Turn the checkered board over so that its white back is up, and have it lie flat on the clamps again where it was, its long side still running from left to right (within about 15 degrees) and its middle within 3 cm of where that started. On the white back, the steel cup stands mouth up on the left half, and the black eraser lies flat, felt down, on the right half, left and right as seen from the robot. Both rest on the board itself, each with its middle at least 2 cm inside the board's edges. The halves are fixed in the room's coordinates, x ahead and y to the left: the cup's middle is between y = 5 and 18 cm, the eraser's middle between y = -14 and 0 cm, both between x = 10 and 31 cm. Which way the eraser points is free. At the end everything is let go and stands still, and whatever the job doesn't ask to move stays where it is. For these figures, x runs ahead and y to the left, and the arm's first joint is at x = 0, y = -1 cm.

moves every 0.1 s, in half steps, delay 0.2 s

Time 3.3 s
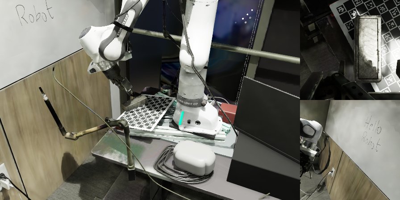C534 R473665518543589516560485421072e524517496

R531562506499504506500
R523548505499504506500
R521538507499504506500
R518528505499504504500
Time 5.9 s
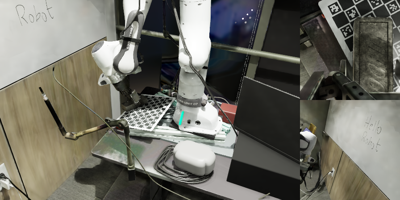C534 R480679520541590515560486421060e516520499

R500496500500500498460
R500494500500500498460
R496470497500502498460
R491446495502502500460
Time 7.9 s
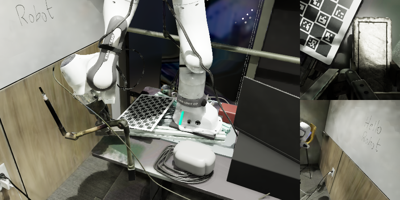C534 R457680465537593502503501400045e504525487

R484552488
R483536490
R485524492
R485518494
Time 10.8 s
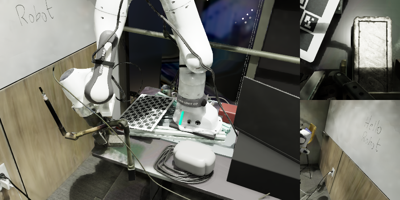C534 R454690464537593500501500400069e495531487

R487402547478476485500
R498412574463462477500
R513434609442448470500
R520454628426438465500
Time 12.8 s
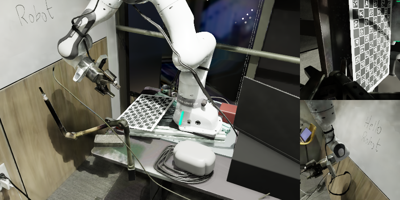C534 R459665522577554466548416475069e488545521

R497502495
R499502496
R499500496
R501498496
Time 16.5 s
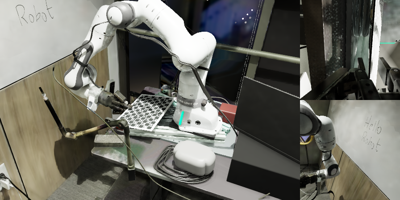C534 R476682512589516458516401496025e476571529

hold
hold
hold
hold
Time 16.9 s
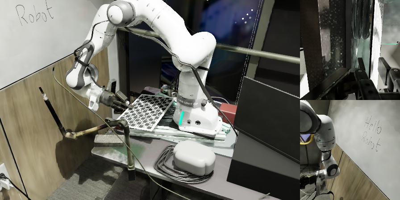C534 R477682512589517458516401495025e476570528

hold
hold
R498500502500500500476
R498498502500500500476
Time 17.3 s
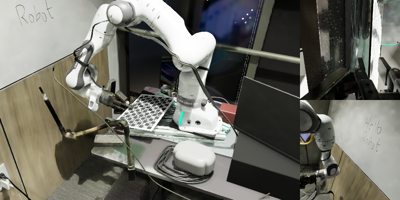C534 R477682512590517459516401494025e476570528

R498494500498500498478
R498488500497500493488
R498482500494500487490
R496478499493500479490
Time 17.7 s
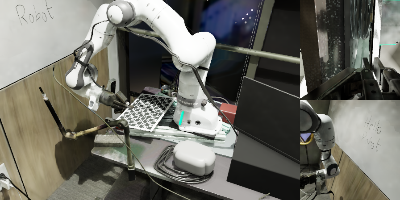C534 R478681512590516459515401494010e476570528

R492472501493500477492
R486470502495500475494
R477454505503502478500
R475424507509502479500
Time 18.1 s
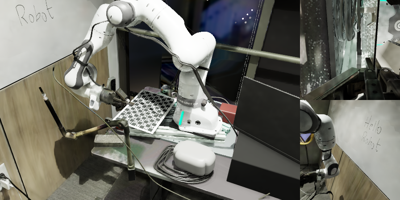C534 R478675512591507459506400496004e475570527

R468394512532502476500
R466370513550502473497
R466350513580502463497
R468338512601502454497
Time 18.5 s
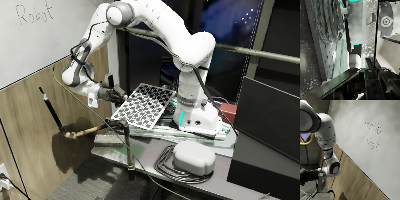C534 R475666513591503459495402483004e475567525

R477346505615504446497
R488360500621504442497
R498388498626506439497
R507412495626508437497
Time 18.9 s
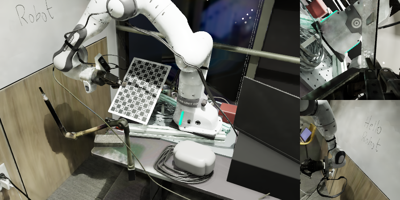C534 R470643516591506459472436428004e477556516

R509444495626508435497
R511466495626510435497
R509500495627508433497
R509522495629508433497
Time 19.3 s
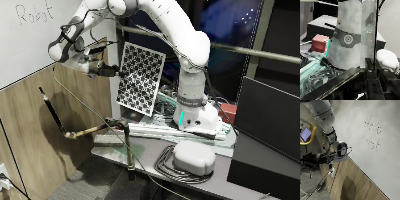C534 R470636516591507459460495409004e478551508

R509554495627508431497
R511582495627506431497
R517612492627506429497
R523628491625504427497
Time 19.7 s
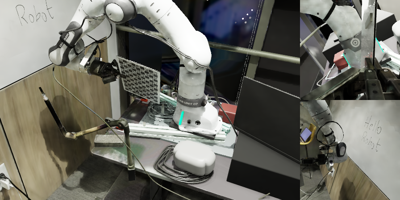C534 R471641515591506459464563431004e474555502

R525634491609502433497
R523632493592498438497
R514618498561498454497
R508604501537496467497
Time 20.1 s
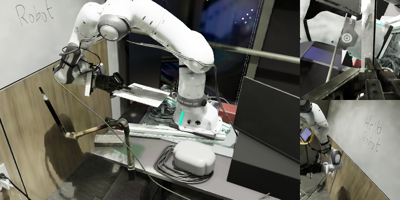C534 R477662512591501458492598485004e467570495

R499578506519498478497
R495558507510498485497
R489538507505500491497
R487528504501500494497
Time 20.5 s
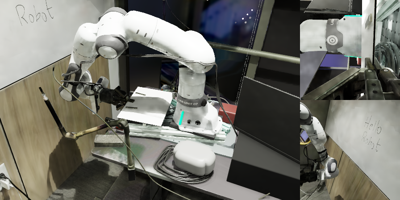C534 R479674512591497459502600497004e463581493

R487520504
R489516505
R493512503
R495508503499502494497
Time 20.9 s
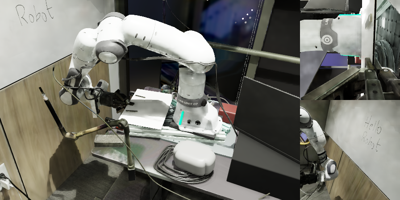C534 R478676512592498460501600498004e463584493

R495508503499502494497
R495506503499502494497
R495506503499504494497
R496506501499502496497
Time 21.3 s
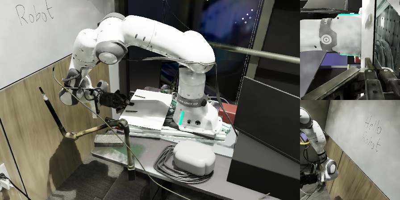C534 R478676512592498460502600498004e463585493

R496504499
R494502497
R496500497
R496498497
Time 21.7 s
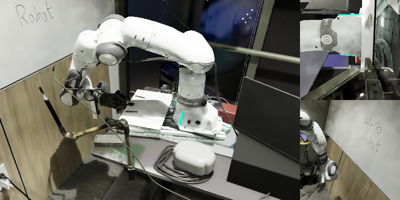C534 R478677513591496459504600498004e462587494

hold
hold
hold
hold
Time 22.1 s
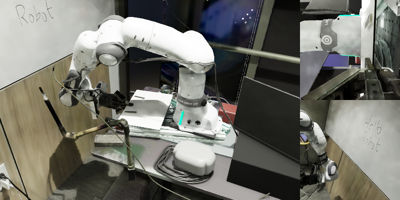C534 R477677513591496459504600498004e462588495

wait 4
R502498500500504500497
hold
R502498502500512500497
R500498502500520500497
R500498502500524500497
R500498502500526500497
R500498502500520500497
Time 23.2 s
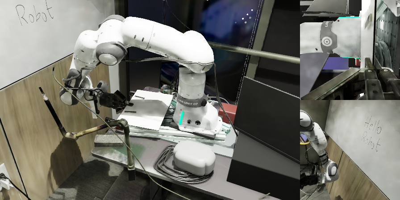C534 R477677513589496454503600498004e463588497

R498498498500516498497
R499498496498510498497
R499498494
R499498494
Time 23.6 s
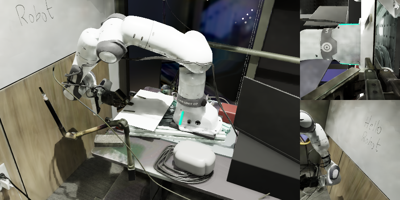C534 R477677514584496446503600497004e463588501

R499498494
R501498496
hold
hold
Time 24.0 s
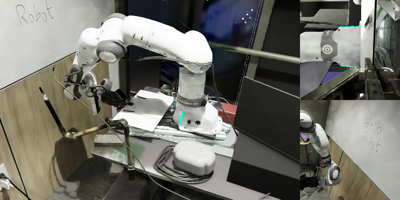C534 R477677513584495445503600497004e463588501

hold
hold
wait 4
R498502500502498502521
R498504500503498505521
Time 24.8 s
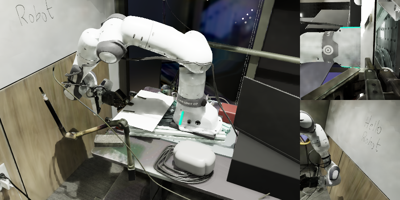C534 R477677513583495445504600497004e463588501

R500510500507500511519
R500516500510500516510
R502524500511500522500
R504524499513500524500
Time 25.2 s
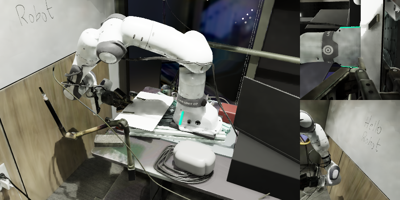C534 R476678514584498446502600499025e463587500

R507522497512500526500
R507520497514500528500
R507518495510502526500
R507514495509502521500
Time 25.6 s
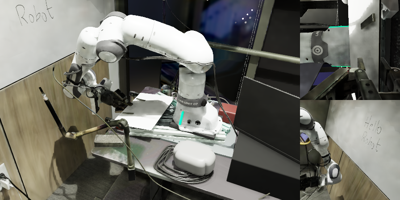C534 R476681514584509446493600505025e463584498

R500510500506502515500
R491510507502500512500
R466510525503500510500
R440510542503500508500
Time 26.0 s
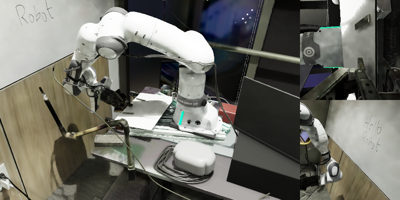C534 R475681514583514446489599508025e464581497

R421500543498498516500
R413492542493496521500
R424464505480486544500
R433440470467474564500
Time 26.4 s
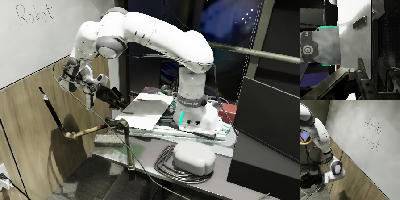C534 R466680518583519447483598508025e464579498

R445416432456460585500
R454398409452448598500
R475406391450436600500
R492422384450430600500
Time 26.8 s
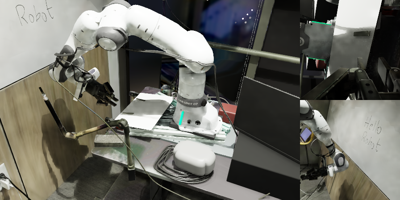C534 R454672513580537453452586486025e469567495

R507458382448420594500
R516484385451414590500
R520502390456408583500
R517510393461402579500
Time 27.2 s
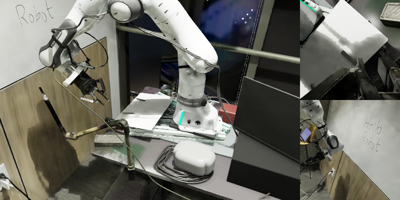C534 R448663494570563467431548446025e483542486

R513510395468398572500
R506508398472394569500
R503504408477398559500
R499502419483404552500
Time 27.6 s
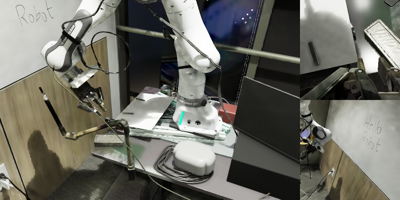C534 R447665476557581484455514412025e497530482

R500500445490424541500
R499500467494444531500
R499500490495464522500
R497498504498476516500
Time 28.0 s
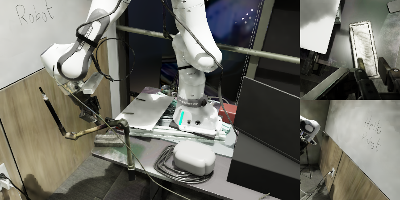C534 R447666463544590497491502400025e505525479

R497498510498484512500
R497498510501488510500
R497498508501488510500
R497498508501490510500
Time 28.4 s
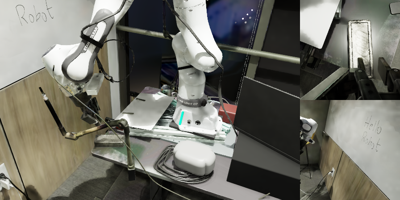C534 R447666462542591499496500400025e507524479

R499496506499492508500
R502496502499494506500
R502496502
hold
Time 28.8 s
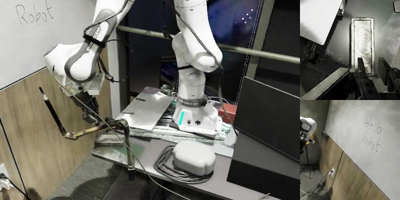C534 R447666463538592501500500400025e508523479

hold
hold
R498504502
R498504500
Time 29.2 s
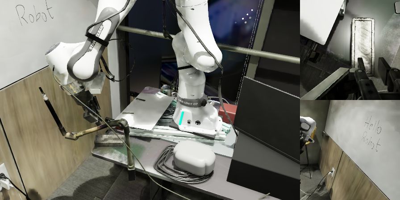C534 R447665463537593500501500400025e510523480

R498504500
R498504500
R498504500
R500510500500502500540
R502518498500502500540
R508540499500502498540
R514558498500502498537
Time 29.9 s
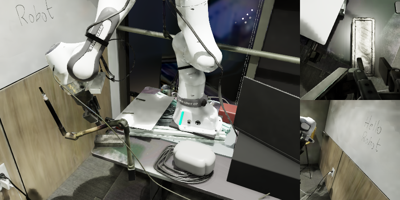C534 R447666464537593501501500400040e509523480

R519574497500502498528
R523582495498504498519
R523582493496504497510
R521578493496506499500
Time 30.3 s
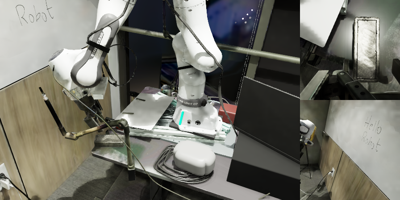C534 R450676464537593502502502400072e505526478

R519570493496506499500
R517562492
R515552492
R513544494
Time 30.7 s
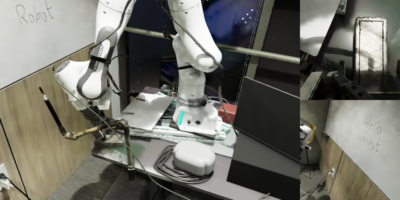C534 R453685464537593502501501400073e500529476

R509532493
R505524493
R503514492
R501508494
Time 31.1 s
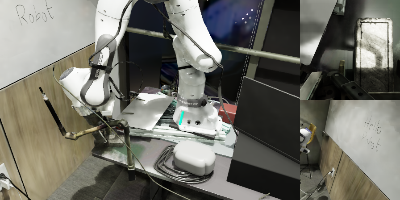C534 R455690464538593502501501400073e497531474

R499504494
R499504494
R499504494
R499504496
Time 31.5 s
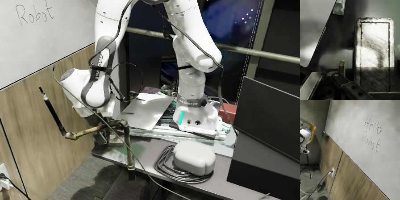C534 R455691464538593501500501400073e496532474

R500504498
hold
hold
hold
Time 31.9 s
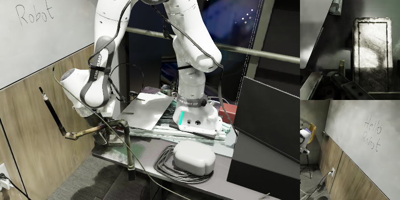C534 R455691464538593499499500400073e496532474

R498498500500500500460
R498498500500498500460
R498498500500498500460
R498496500500500500460
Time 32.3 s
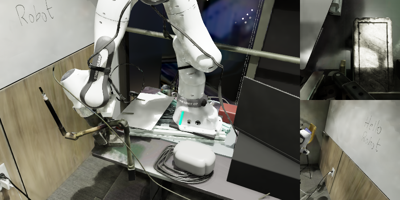C534 R455691464538593499499500400056e496532474

R498494500500500500460
R498492500500500500460
R498468500500500500460
R498442500500500500460
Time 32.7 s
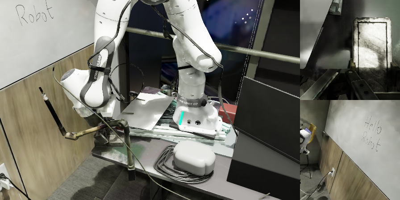C534 R455691464538593499499500400045e496531474

R500408500
R504382503
R510370512
R519368521
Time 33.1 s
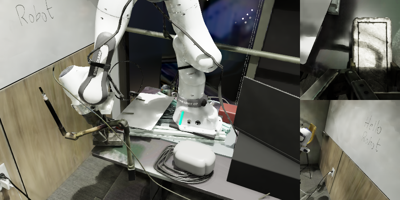C534 R453682462537593497500497400045e502527477

R544388543505498497490
R568410564505498495490
R596442594503496494490
R613462615503494492490
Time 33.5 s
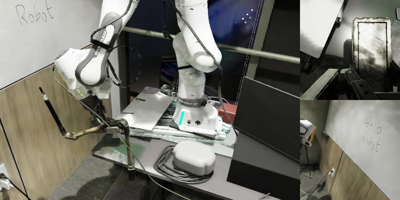C534 R455668465538593497500497400045e512522482

R627476629499492492490
R633480632497490492490
R633482630497490493490
R632482626497490493490
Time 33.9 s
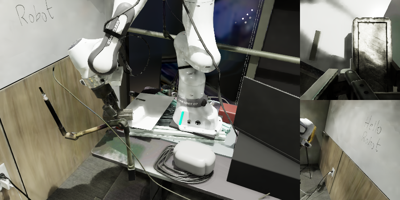C534 R469666482542591498503497400045e523517489

R630482623495490495490
R630482621495490495490
R629484619495490495490
R625486615495490495490
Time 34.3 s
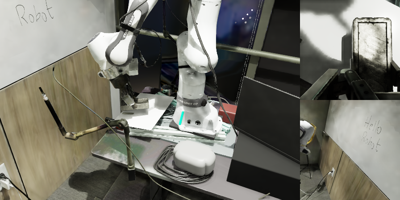C534 R487666502545589498506495400045e534515496

R599512585495490495490
R572536559496492497490
R542550530498494498490
R524554516
